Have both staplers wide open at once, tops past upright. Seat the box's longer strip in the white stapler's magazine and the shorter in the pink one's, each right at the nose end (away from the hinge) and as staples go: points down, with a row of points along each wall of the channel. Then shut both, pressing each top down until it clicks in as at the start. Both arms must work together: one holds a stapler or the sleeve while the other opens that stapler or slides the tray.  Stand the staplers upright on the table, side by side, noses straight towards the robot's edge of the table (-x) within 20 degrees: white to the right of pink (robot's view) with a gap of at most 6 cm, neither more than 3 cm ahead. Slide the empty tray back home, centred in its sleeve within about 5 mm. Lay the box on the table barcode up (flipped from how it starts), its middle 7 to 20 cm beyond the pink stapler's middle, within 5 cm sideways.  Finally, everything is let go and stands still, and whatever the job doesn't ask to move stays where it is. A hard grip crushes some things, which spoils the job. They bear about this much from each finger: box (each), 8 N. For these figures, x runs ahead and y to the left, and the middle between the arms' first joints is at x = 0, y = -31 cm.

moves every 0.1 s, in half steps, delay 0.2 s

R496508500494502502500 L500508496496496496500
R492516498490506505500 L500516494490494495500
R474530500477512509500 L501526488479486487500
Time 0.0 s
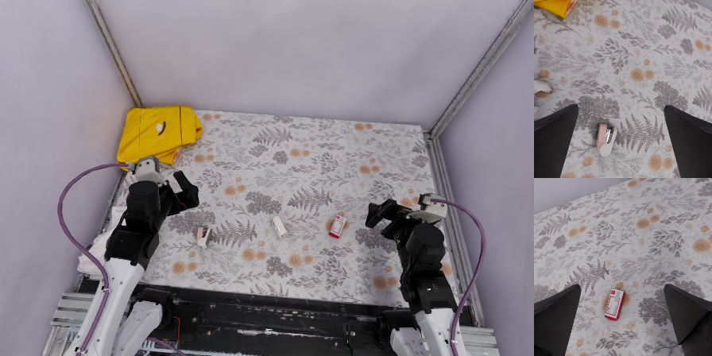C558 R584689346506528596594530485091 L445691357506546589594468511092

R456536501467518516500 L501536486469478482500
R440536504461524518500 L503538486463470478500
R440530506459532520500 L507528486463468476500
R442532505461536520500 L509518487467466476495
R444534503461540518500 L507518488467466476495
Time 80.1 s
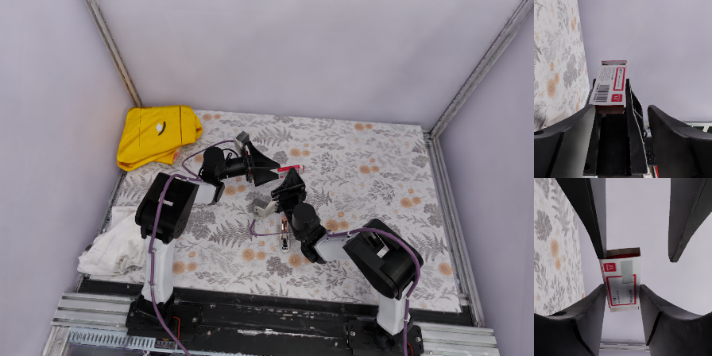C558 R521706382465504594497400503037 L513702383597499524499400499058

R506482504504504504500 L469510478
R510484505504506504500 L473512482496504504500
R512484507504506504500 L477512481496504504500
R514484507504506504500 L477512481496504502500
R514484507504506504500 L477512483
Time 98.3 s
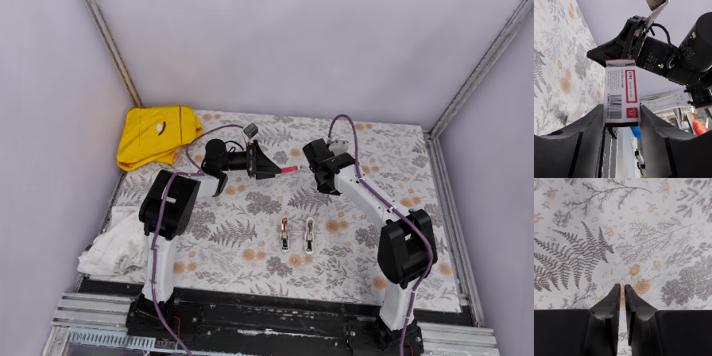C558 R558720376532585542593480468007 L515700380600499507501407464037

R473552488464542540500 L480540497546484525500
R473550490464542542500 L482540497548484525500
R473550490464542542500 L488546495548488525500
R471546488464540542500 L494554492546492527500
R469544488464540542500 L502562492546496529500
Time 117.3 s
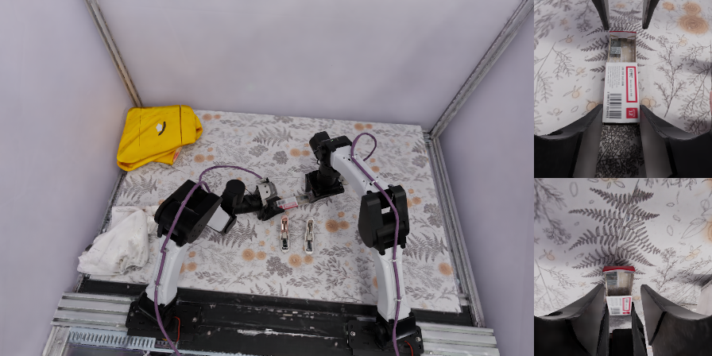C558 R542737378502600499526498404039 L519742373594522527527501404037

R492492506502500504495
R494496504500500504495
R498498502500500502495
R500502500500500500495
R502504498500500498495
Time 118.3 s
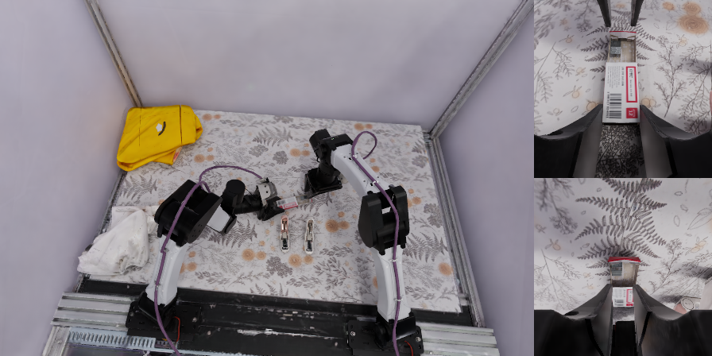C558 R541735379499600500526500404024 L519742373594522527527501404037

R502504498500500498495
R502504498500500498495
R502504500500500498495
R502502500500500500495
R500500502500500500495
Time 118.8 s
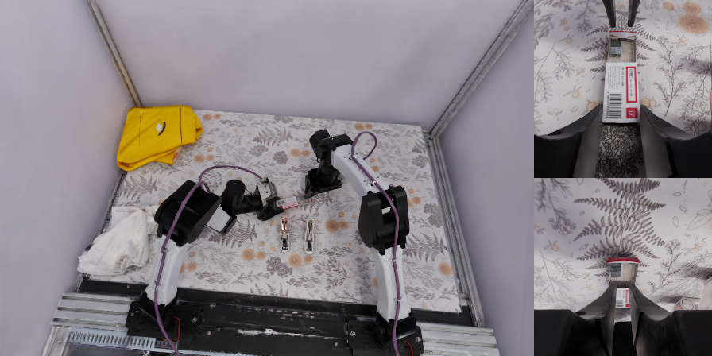C558 R541735379499600500526500404015 L519742373594522527527501404037

hold
hold
hold
hold
hold
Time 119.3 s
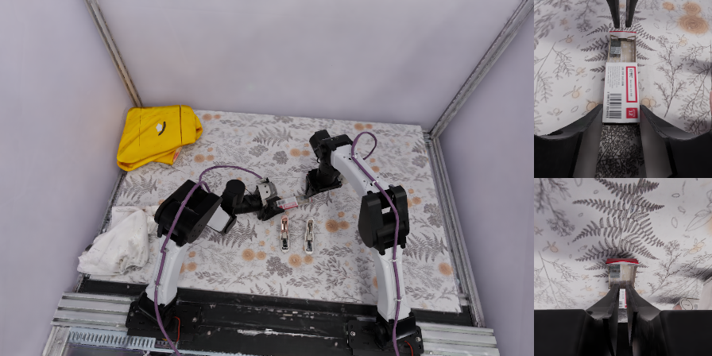C558 R541735379499600500526500404009 L519742373594522527527501404037

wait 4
R504510506500500504500
R507520510498500506500
R507522510498500506500
R506528506496500508500
R502534502496500508500
R500540498494498508500
R500546492492498506500
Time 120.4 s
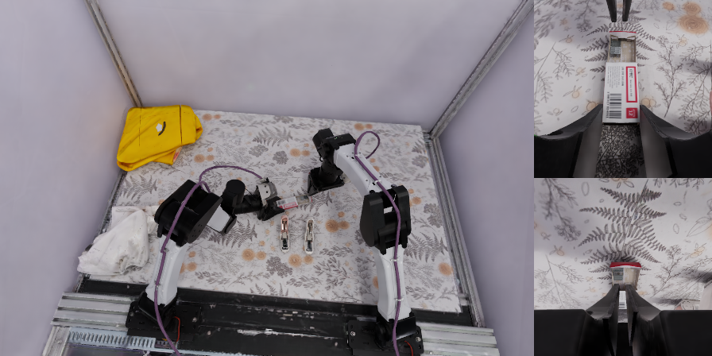C558 R543735381498600501526501403009 L519742373594522527527501404037

R500542492492498506500
R500540492492500504500
R499536490492500504500
R499538490492502502500
R499542488490504503500
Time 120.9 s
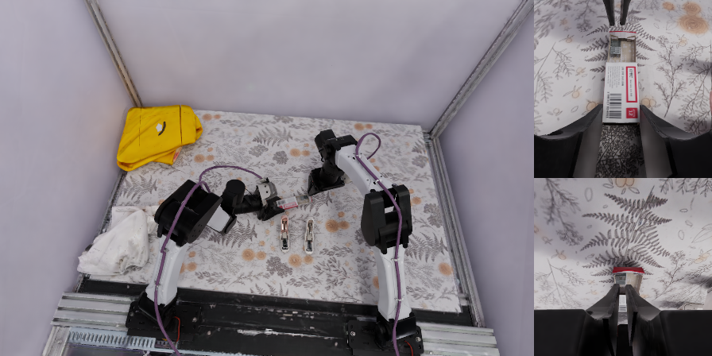C558 R543737381496600501526502404009 L519742373594522527527501404037

R499540490490504503500
R499538490490504503500
R499538490490504503500
R499538490490504503500
R499538490490504503500
R499538490490504503500
R501536490490504501500
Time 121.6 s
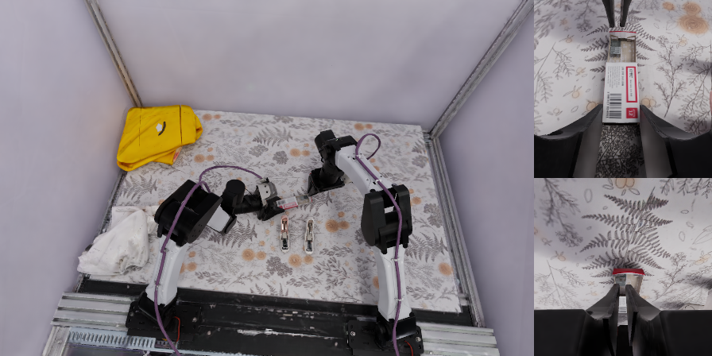C558 R543738381496600501526502404009 L519742373594522527527501404037

R502526492494504500500
R500508496
hold
R502494502
R502494500
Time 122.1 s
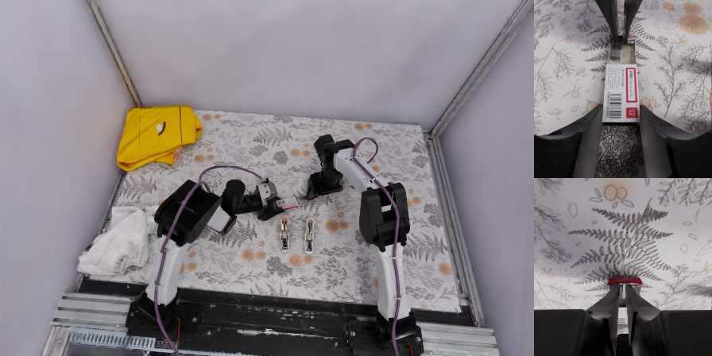C558 R543743380494600497525499403009 L519742373594522527527501404037

R502494502
R502494502
R504494502
R502494500
R502494500
R502494500
R502494500
R506500500
R508506500500500496500
R508506500
R508506500
R508506500
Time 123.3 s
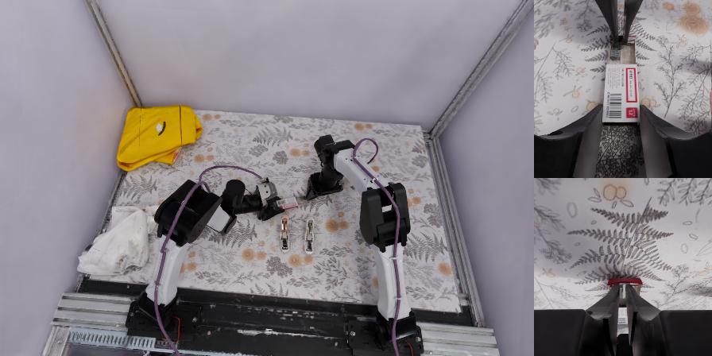C558 R543743380494600498524499403009 L519742373594522527527501404037

R508506500
R508506500
R506506500
R506506500
R506504500
R506504500
R506504500
R506504500
R506504500
R504504500
R504504500
R500506500
R496506500
R494506500
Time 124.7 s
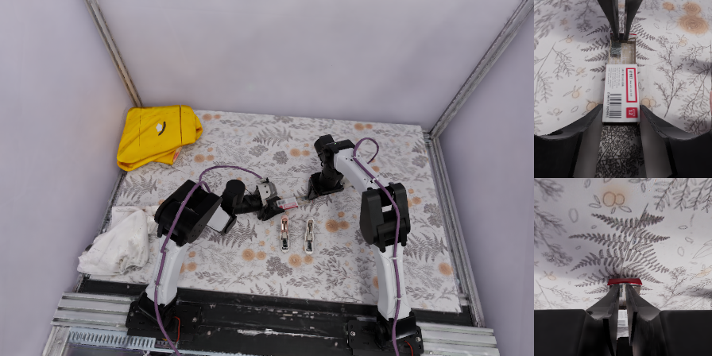C558 R544743380497600498524499403009 L519742373594522527527501404037

R494504500
R494504500
R494506500498504504500
R492508498496506504500
R492510498496508504500
R492510500496510504500
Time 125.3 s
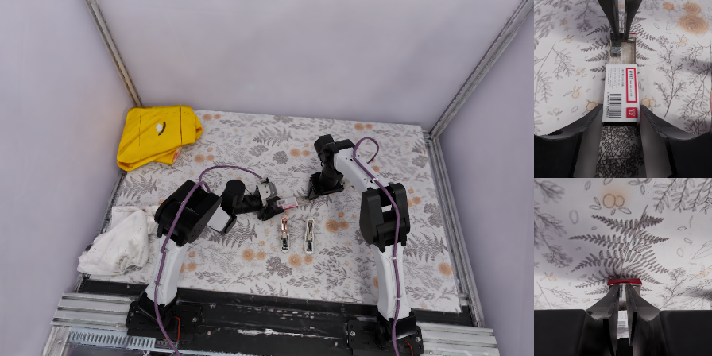C558 R544743380497600498524498403009 L519742373594522527527501404037

R492510500496508504500
R492510498496506504500
R492510498498504504500
R492510498
R494508500
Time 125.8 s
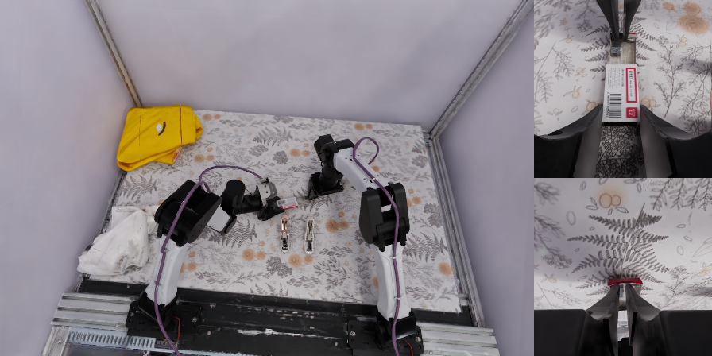C558 R544743380497600496521497402009 L519742373594522527527501404037

R496508500
R496506498
R498506498
R500504498
hold
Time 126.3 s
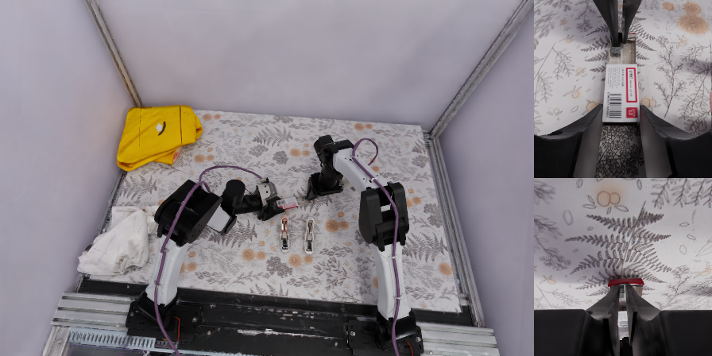C558 R543744380495600496520497402009 L519742373594522527527501404037

hold
hold
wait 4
R502500500500500498495
R502500500500500498495
R504500498500500498495
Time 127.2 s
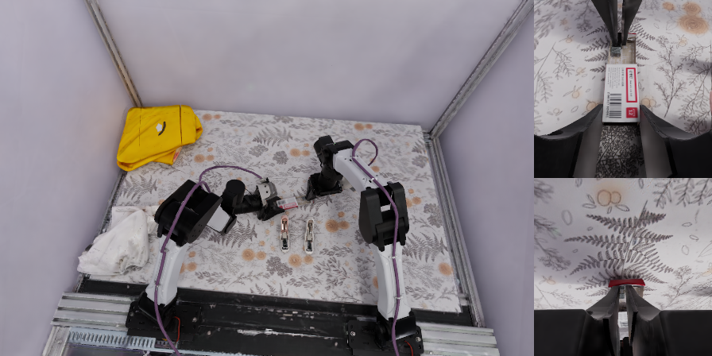C558 R543744380494600496520497402008 L519742373594522527527501404037

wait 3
R502496500
R500492500
R498484498
R496474496500500500500
R494458498
R494440500
R494442500
R490448501
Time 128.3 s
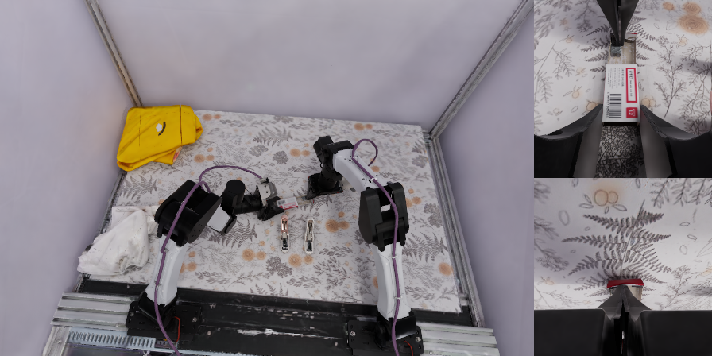C558 R543744380495600495519496402000 L519742373594522527527501404037

R484460497500498508500
R480462497501498512500
R476462499503498512500
R476462499503498514500
R476462501503498512500
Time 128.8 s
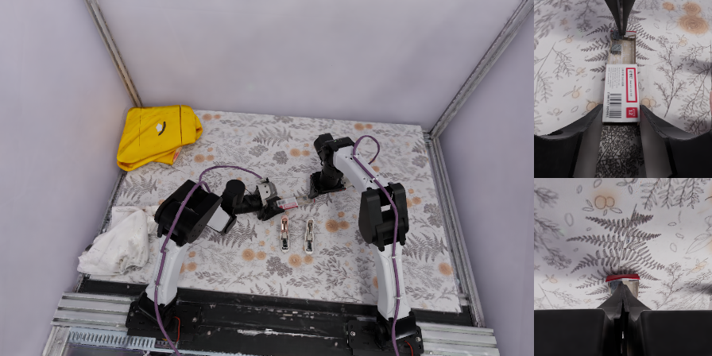C558 R545742380500600495519495402000 L519742373594522527527501404037

R478466503503498512500
R482468505505498510500
R490478503504498506500
R496486498
R498488500
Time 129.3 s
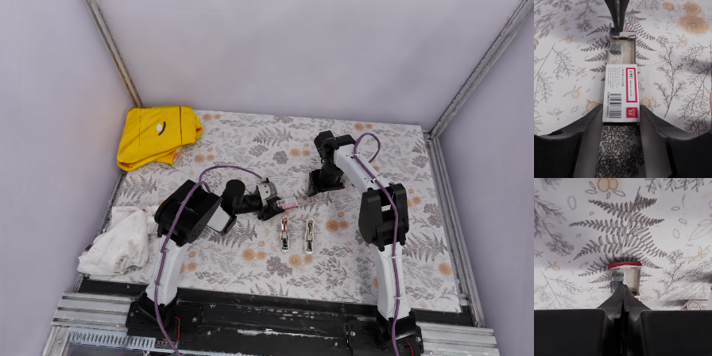C558 R543739380496600495519496402000 L519742373594522527527501404037

R500488500
R500494500
hold
R502508498
R502510496
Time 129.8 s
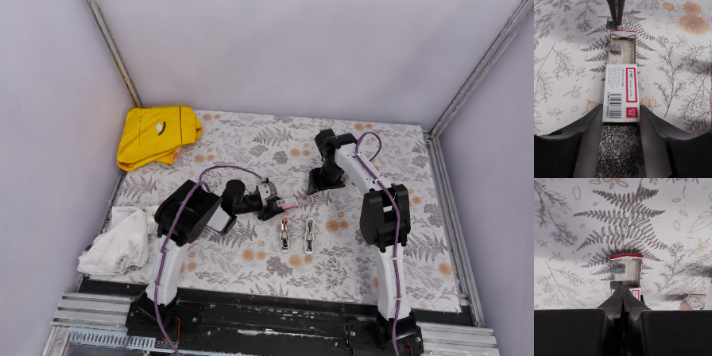C558 R542736381494600497519498402000 L519742373594522527527501404037

R500508498
R500506500
R498504502
hold
R500504502
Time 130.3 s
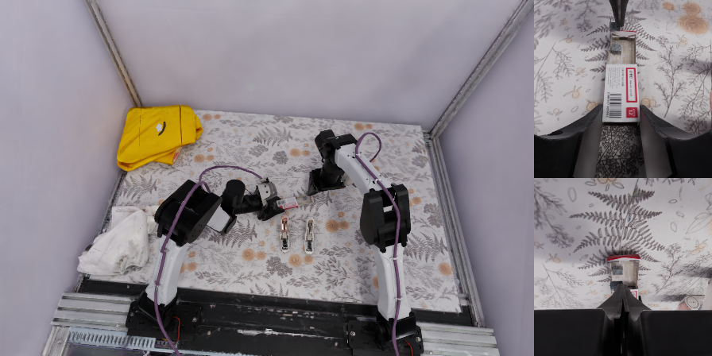C558 R543737380495600496519497402000 L519742373594522527527501404037

R500504502
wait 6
R514500501502500494500
R528498502503500488500
R554490501510498471500
R576480503516496459500
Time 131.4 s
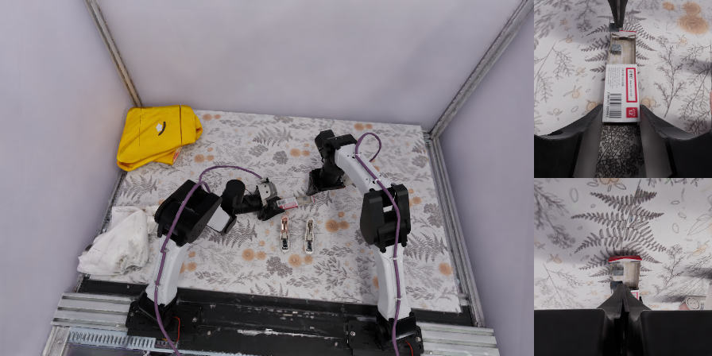C558 R543738380496600496520497402000 L519742373594522527527501404037

R592470505521496451500
R599458512527494446500
R601460512529494442500
R603466514527494440500
R603474514527494440500
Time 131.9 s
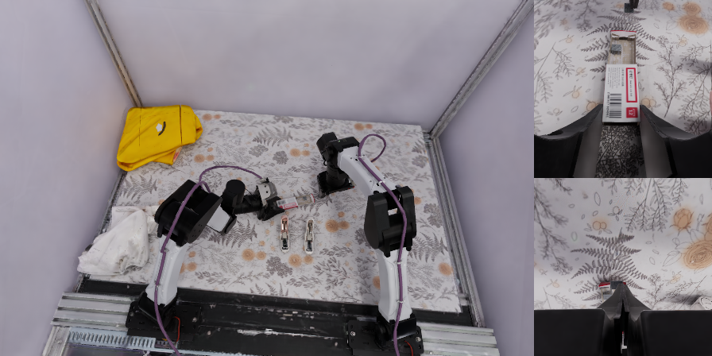C558 R554736378518598503522499403000 L519742373594522527527501404037

R601476516526494438500
R601478516528494438500
R599472520530494438500
R599472520532492438500
R598470524532492438500
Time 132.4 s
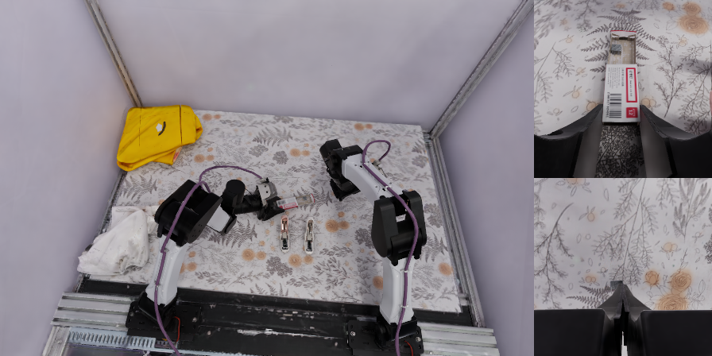C558 R571735377548587514527500404000 L519742373594522527527501404037

R598470526534492438500
R596470530534494436500
R598472532536494436500
R598470534536496436500
R600468532536496436500
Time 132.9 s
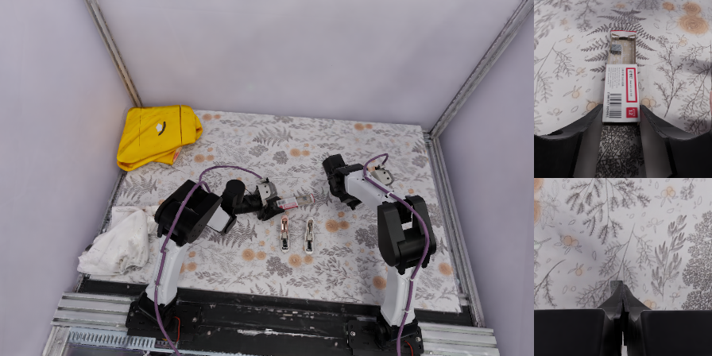C558 R586736375571565527535501406000 L519742373594522527527501404037

R600462534538498438500
R578456535535500452500
R562458532535502456500
R548462529538504460500
R539470520532506466500
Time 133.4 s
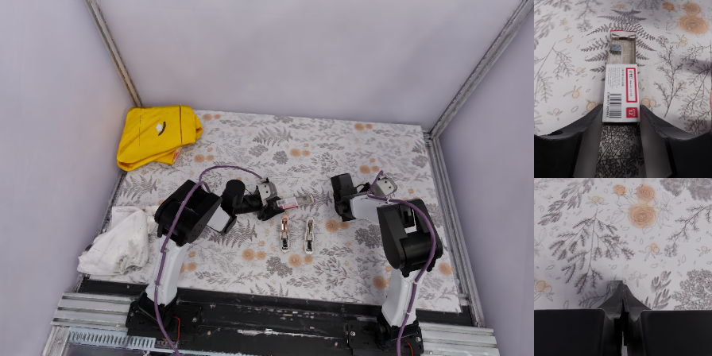C558 R601739376585535540543499410000 L519742373594522527527501404037

R533488510527508474500
R525500511521510481500
R520510503517510485500
R518514499513510487500
R516510497512508491500
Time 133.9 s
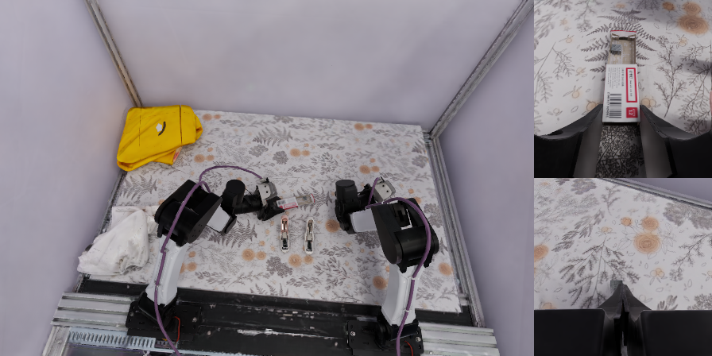C558 R604737377587518545545503411000 L519742373594522527527501404037

R514510497510508493500
R512512497508508496500
R512520495504508496500
R512524493502508498500
R512520493502506498500
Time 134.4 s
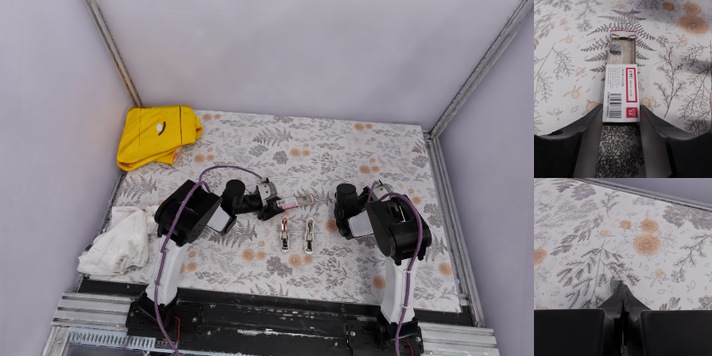C558 R605739377589513545544505411000 L519742373594522527527501404037

R512514495502506498500
R512512495504506498500
R512514493502506498500
R512514493500506498500
R510512493500506498500
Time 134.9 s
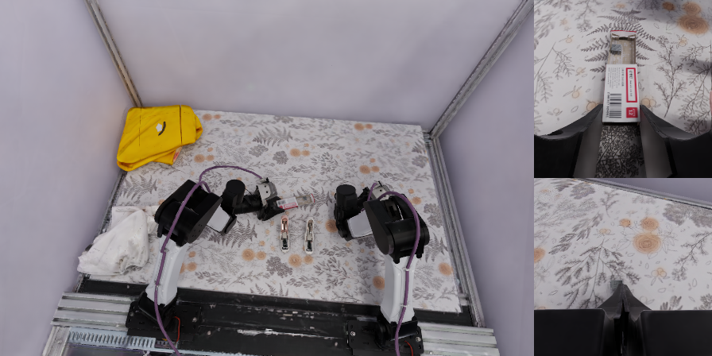C558 R605740377589512545544506410000 L519742373594522527527501404037

R508506496
R506502498
R504502500
hold
hold
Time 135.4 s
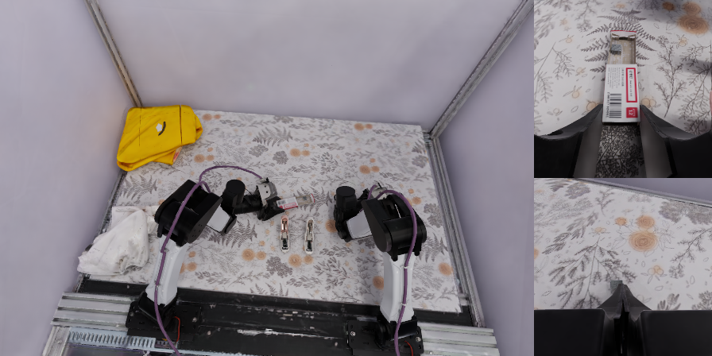C558 R606741377590511543542506410000 L519742373594522527527501404037

hold
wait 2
R498502502498500500509
R498502502498500500509
R500502502498498500508
hold
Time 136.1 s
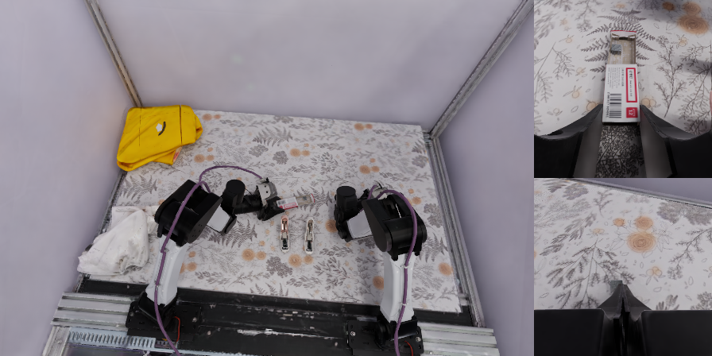C558 R606742376590511542542505409004 L519742373594522527527501404037

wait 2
R498498502
R498498502
R494498498
R492500492
R483500485498500502500
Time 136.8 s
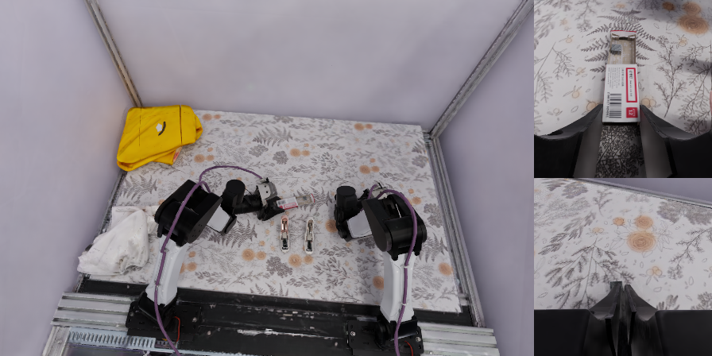C558 R606742377590511542542505409007 L519742373594522527527501404037

R475500479498500506500
R472488474491498517509
R466476472484496527509
R469468480478494537514
R473458488477496545508
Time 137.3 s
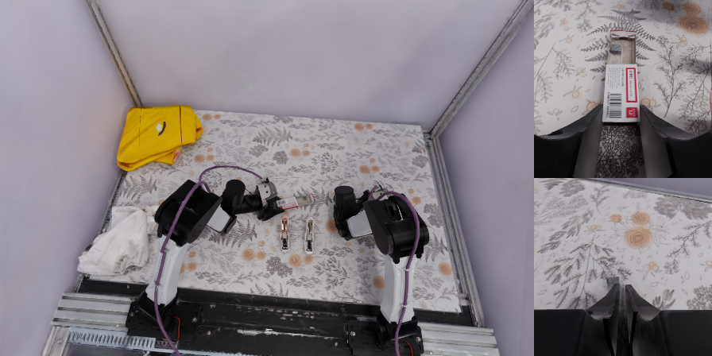C558 R605742375590515541541506409013 L519742373594522527527501404037

R483466491473496550506
R493480486469498550500
R507492482465498550500
R507494484467498552500
R503490488469496552500
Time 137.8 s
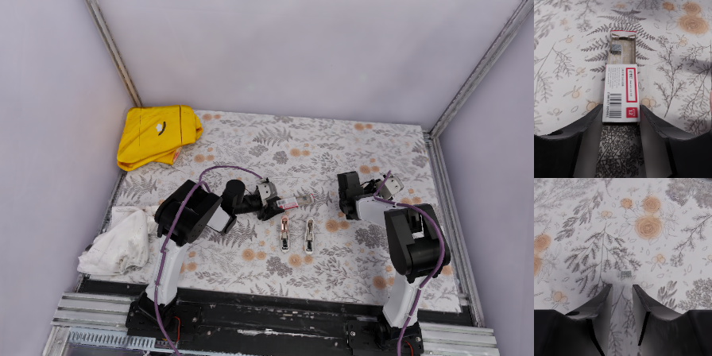C558 R602736376581542541542507409023 L519742373594522527527501404037

R500480492473496554500
R498474496475496554500
R496472494473494554500
R496474492471492552500
R493482488469490552500
